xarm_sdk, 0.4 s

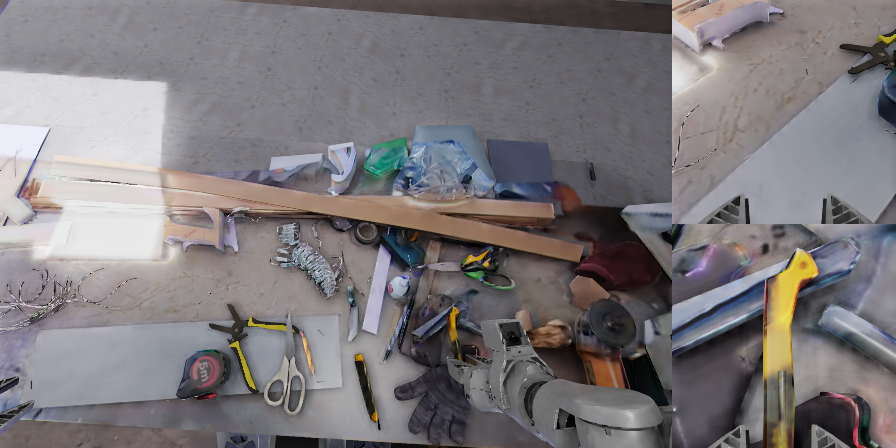R 419 -322 41, 17 1 -99, 9 -100 1, 29. L 380 410 154, 48 -47 -74, -70 -72 0, 38. Camera 436 -53 706, 38 -4 -92, -1 -100 4
right.set_servo_cartesian([418.6, -322.0, 41.5, 179.6, -9.9, 5.4])
right.set_gripper_position(209)
left.set_servo_cartesian([380.1, 409.8, 154.1, -179.9, -42.0, -44.4])
left.set_gripper_position(269)

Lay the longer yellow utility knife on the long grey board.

right.set_servo_cartesian([417.9, -322.1, 38.9, 179.6, -9.8, 5.3])
right.set_gripper_position(197)
left.set_servo_cartesian([379.9, 409.9, 153.9, -179.9, -42.0, -44.4])
left.set_gripper_position(267)
